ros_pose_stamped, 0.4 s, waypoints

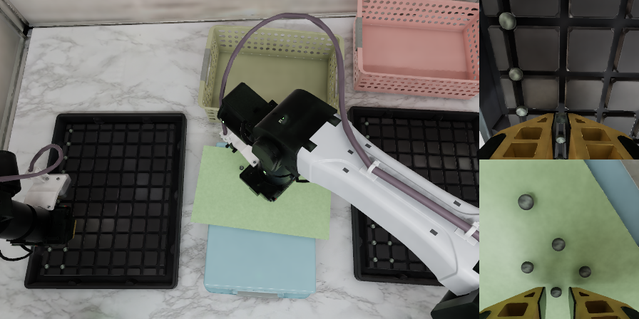R 297 -21 107, 1 2 -100, 69 -72 -1, 18. L 228 384 38, 2 0 -100, -2 -100 0, 7. Camera 145 32 694, 32 0 -95, -3 -100 -1
right_pose: {position: {x: 0.2972, y: -0.0208, z: 0.1074}, orientation: {x: -0.929, y: -0.371, z: -0.007, w: 0.006}}
right_gripper: {position: 0.0179}
left_pose: {position: {x: 0.2284, y: 0.3839, z: 0.0378}, orientation: {x: -1.000, y: 0.012, z: -0.008, w: 0.002}}
left_gripper: {position: 0.0072}

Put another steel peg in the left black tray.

right_pose: {position: {x: 0.2925, y: -0.0250, z: 0.0999}, orientation: {x: -0.930, y: -0.368, z: 0.004, w: 0.001}}
right_gripper: {position: 0.0181}
left_pose: {position: {x: 0.2256, y: 0.3835, z: 0.0331}, orientation: {x: -1.000, y: 0.013, z: 0.001, w: 0.002}}
left_gripper: {position: 0.0026}
